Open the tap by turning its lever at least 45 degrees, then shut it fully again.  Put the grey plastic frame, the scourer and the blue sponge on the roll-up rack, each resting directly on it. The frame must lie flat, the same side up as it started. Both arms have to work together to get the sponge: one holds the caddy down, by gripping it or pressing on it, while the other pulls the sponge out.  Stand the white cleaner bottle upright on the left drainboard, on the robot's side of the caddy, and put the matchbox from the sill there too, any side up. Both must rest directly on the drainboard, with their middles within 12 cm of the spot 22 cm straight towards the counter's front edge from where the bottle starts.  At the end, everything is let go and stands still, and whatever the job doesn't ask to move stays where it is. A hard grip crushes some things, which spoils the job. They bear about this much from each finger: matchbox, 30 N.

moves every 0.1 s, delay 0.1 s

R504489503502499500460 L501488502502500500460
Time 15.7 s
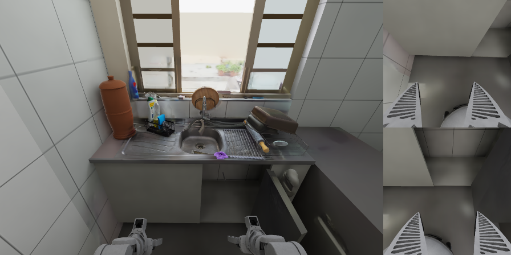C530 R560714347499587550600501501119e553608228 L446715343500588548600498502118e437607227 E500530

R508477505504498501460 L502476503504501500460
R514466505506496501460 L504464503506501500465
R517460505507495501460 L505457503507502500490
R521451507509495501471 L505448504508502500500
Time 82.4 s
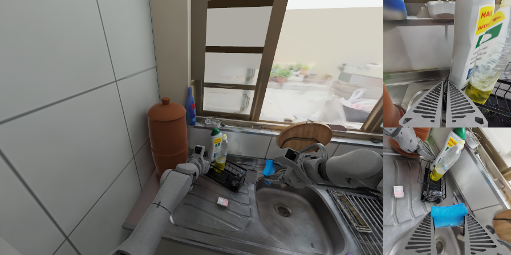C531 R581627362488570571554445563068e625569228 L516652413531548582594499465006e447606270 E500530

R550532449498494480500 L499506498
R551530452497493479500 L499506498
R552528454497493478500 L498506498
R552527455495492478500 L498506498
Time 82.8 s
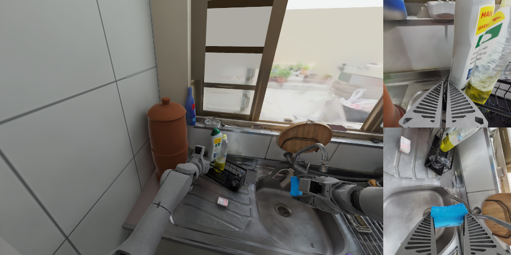C531 R603635346504569572527430566068e624563206 L516652413531548582594499465006e447606270 E500530

R555525456494491477500 L499506498
R554525457493489476500e493474471 L499506498
R553524458492489476500e494475477 L498506498
R552522461491489476500 L498506498
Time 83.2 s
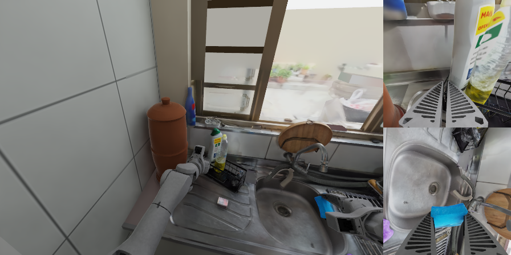C531 R624642331517569570492430571067e622552193 L516652413531548582594499465006e447606270 E500530

R549522463490489476500 L498506498
R545521465489489477500 L499506498
R542519468488488477500 L499506498
R542520469488488477500 L498506498
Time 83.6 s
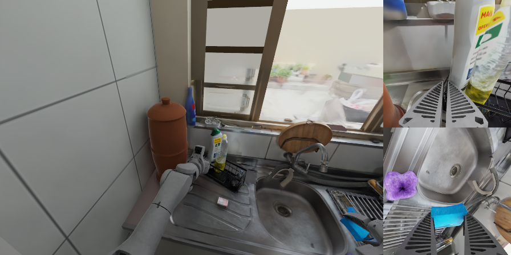C531 R643650318530570565458448575067e622544190 L516652413531548582594499465006e447606270 E500530

R542520469488488477500 L498506498
R541520468487489478500e501498502 L498506498
R540518470488489478500e500503500 L499506498
R534516479491491483500 L499506498
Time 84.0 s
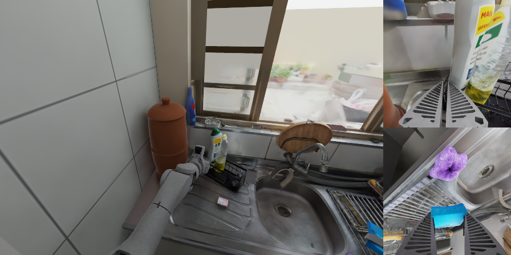C531 R659657305541569559432479571067e623540192 L516652413531548582594499465006e447606270 E500530

R528515486493494487500 L498506498
R520516491495496491500 L498506498
R514516495496497494500e501512506 L498506498
R509515502498498497500e500514505 L499506498
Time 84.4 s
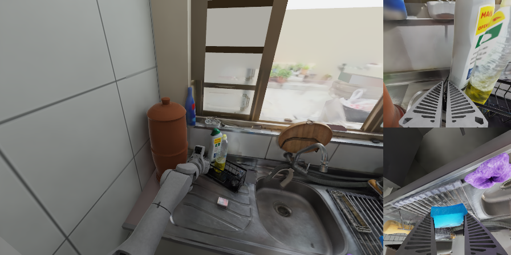C531 R668665298547568556425498566067e624542194 L516652413531548582594499465006e447606270 E500530

R507516506499499499500 L499507498
R505515507 L498506498
R504512507500500501500 L498506498
R504504508 L498506498
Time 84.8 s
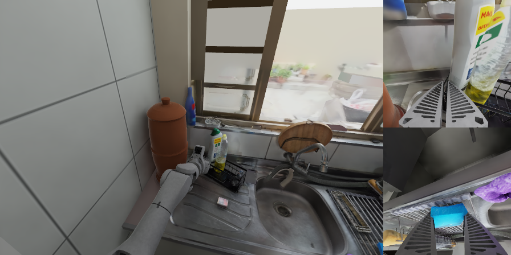C531 R670673297547570555424501565067e625546197 L516652413531548582594499465006e447606270 E500530

R502500506 L499506498
R501499503 L499506498
R501499502 L498506498
R502500502 L498506498
R502500502 L499506498
R501499502 L499507498
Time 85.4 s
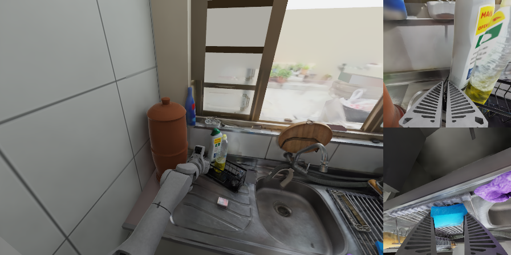C531 R670673298546570555424500565067e625547198 L516652413531548582594499465006e447606270 E500530

L498507498
L498506498
R501500501500500500518 L498506498
R501500501500500500518 L499506498
R501500501500500500511 L499506498
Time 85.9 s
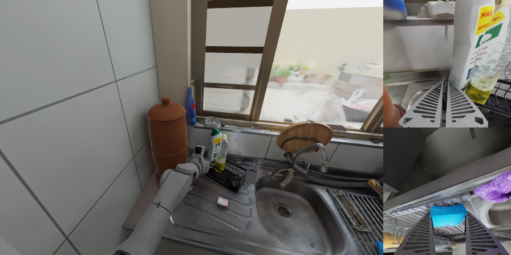C531 R670674298546570555424500565078e625547198 L516652413531548582594499465006e447606270 E500530

L498506498
L498506498
L498506498
L499506498
R497491498 L499506498
R494482495 L498506498
